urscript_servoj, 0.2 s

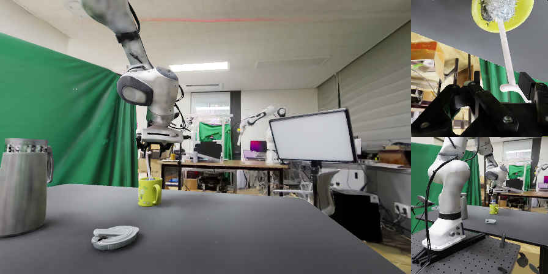R joints -7 22 8 -118 76 155 -108, 682 42 189, 52 44 -73, -63 77 1, 57. Camera 54 -360 206, 96 27 8, 27 -96 1
servoj([-0.1302, 0.3833, 0.1389, -2.0569, 1.3315, 2.7076, -1.8911])
rq_move(89)

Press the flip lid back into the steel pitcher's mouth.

servoj([-0.1163, 0.2277, 0.1015, -2.2304, 1.2546, 2.7317, -1.7003])
rq_move(86)
